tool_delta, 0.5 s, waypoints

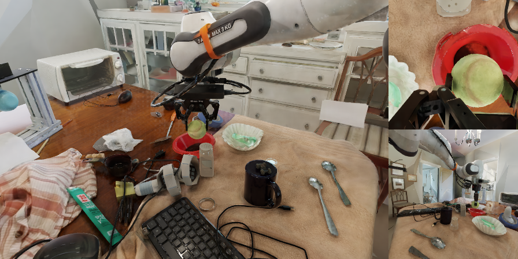R 2 404 688, 0 100 0, -100 0 4, 62. Camera 518, -1 51 86, 100 2 0

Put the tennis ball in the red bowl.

R495509561500500500459
